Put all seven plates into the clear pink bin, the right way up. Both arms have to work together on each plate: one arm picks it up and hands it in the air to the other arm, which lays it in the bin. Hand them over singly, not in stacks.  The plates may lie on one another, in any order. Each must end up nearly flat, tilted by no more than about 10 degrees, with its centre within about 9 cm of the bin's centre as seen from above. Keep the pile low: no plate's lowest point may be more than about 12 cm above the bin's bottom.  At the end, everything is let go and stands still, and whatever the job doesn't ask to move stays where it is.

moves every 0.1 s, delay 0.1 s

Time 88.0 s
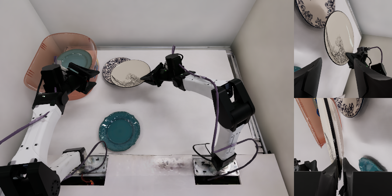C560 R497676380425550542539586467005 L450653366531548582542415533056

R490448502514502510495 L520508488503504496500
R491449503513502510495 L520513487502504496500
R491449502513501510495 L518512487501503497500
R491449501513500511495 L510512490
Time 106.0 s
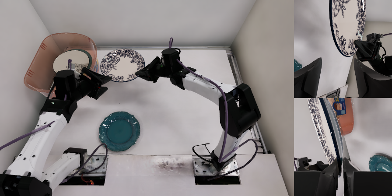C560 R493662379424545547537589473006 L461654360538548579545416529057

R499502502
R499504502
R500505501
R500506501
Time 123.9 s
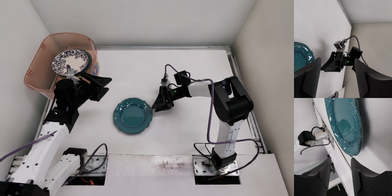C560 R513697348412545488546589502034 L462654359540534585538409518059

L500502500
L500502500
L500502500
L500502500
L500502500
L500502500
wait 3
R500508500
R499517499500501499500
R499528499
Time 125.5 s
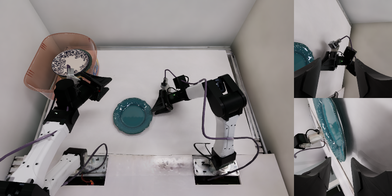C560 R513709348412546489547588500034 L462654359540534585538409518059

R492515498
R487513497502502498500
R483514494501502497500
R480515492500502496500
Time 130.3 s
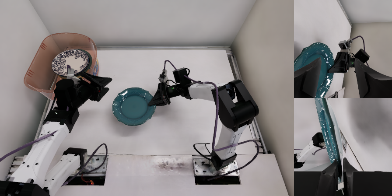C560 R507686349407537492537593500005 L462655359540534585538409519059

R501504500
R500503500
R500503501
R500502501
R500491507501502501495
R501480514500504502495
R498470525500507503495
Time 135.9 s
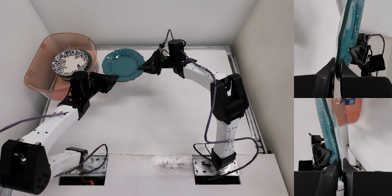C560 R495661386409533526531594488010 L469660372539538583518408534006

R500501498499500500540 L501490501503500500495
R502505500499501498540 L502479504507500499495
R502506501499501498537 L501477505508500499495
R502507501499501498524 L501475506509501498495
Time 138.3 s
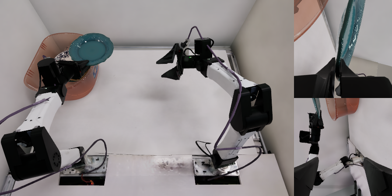C560 R520653378409533525531594488082 L431651388516535592509406534005

L459512516495493498495
L459511516496493498495
L458511516496493498495
L458512516496493498495
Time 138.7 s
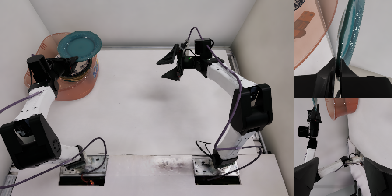C560 R520654378409533524531594488082 L417651394508536593505407536005

L458514516495493498495
L458516516494492498495
L461523516492491497495
L464530514490491497495
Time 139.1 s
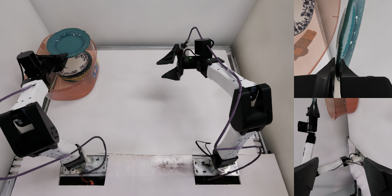C560 R520654378409533524531594488082 L404651400500537593502407537005

L474531509490492497495
L480536505488492496495
L485536502487492496495
L487534503487492497495
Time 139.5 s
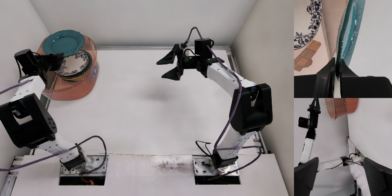C560 R520654378409533524531594488082 L398657403496543590499410543005

L487533503488493497495
L491529501490494497495
L493528499491495497495
L496526498491496497495
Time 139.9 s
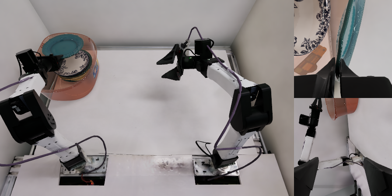C560 R520654378409533524531594488082 L395661404492548587497412548005

L497525499491496497495
L497526499491496497495
L498527499491496497495
L499526498491496497495
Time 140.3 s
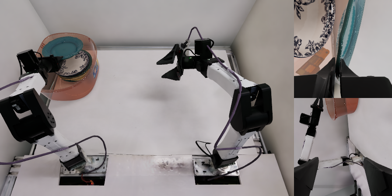C560 R520654378409533524531594488082 L394664404490551586495414551005

L500523498492497497495
L501519498493497497495
L500516498495498497495
L500515498495498497495
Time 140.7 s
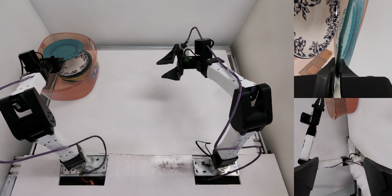C560 R520653378409533524531594488082 L394666404489553584495415553005

L501516498495498497495
L501515498495498497495
L501512498496498497495
L501506499
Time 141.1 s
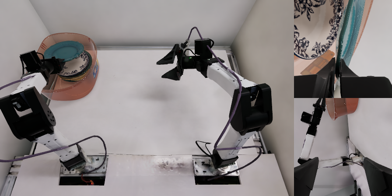C560 R520653378409533524531594488082 L394669404489557582492418556005

hold
hold
hold
hold
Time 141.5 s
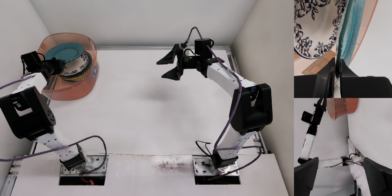C560 R520653378409533525531594488082 L394670404489558581491418557005

L500508500
L500517500
L500530500
L500542499
L501544497
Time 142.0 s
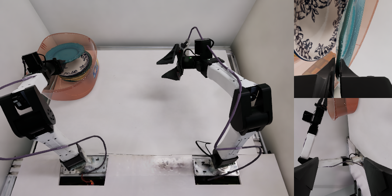C560 R520653378409533525531594488082 L393674404489557581491418556005

L502539497
L501522498
L500507500504501502495
L500504497497501501514
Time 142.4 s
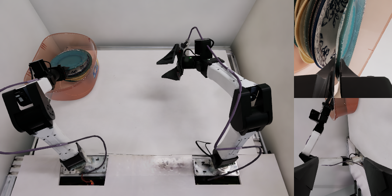C560 R520653378409533525531594488082 L394683404489559580490419558005

L501509493488501499500
L502514489479501498513
L503520485471501497500
L506531478465501496511
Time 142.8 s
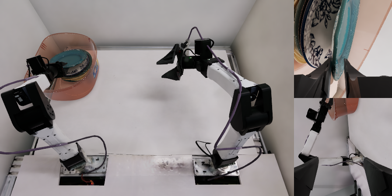C560 R520653378409533525531594488082 L393679406489561578490421560019

L508543470460501494510
L509547467465500494507
L509545467472500495500
L509540468479501496500
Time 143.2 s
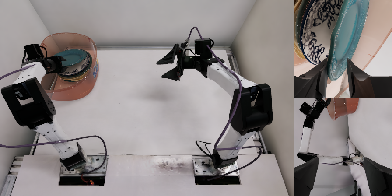C560 R520653378409533525531594488082 L392680407490576565489434575030

L508533473483501496500
L507528477486502497500
L506526479488502498500
L505523482489501498500
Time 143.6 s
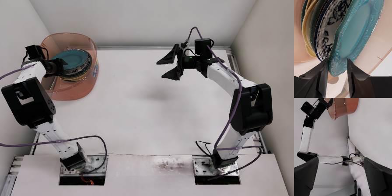C560 R520653378409533525531594488082 L393683403492581558488441580030

L504518485492501498500
L504511483494500498500
L504506480496500498500
L505493474497500499500
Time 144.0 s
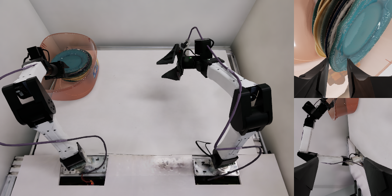C560 R520653378409533525531594488082 L394687400493584553488446584030

L506477471
L505452472504500500500
L505437473508500501500
L506435477510500500500
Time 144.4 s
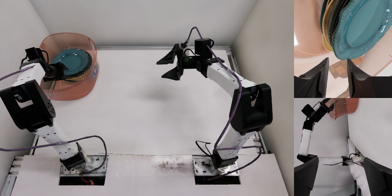C560 R520653378409533525531594488082 L396681395493584553489446584030

L508439481511500500500
L508450485509500499500
L506457489509500498500
L504470492506500498500
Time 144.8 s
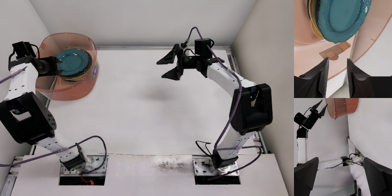C560 R520653378409533525531594488082 L397664391491578562491437577030

L502478495504500498500
L501484496503499498500
L501486496503499498500
L501488496503499498500
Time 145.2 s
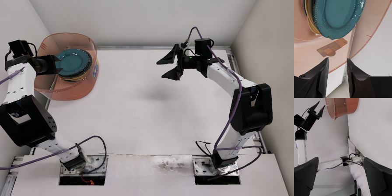C560 R520653378409533525531594488082 L397661390491576564491435576030

L501488496503499498500
L501489497
L501491498
L501495499
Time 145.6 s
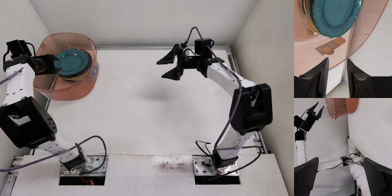C560 R520653378409533525531594488082 L397658390491575566490434574030

hold
hold
hold
hold
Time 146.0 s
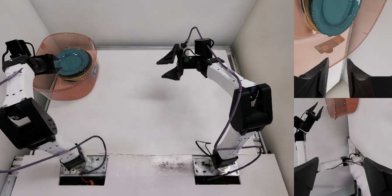C560 R520653378409533525531594488082 L398657389492575566489434574030

hold
hold
hold
hold
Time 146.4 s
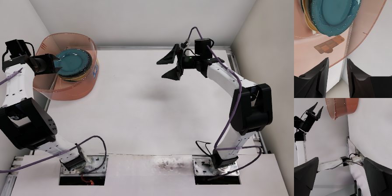C560 R520653378409533525531594488082 L398657389492575566489433574030

hold
hold
hold
hold
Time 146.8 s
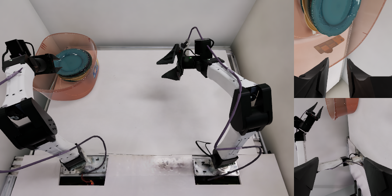C560 R520653378409533525531594488082 L398657389492575566489433574030

hold
hold
hold
hold
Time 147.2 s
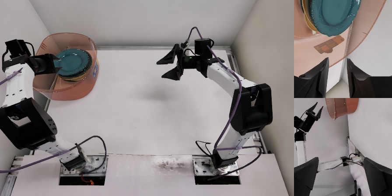C560 R520653378409533525531594488082 L398657389492575566489433574030

done
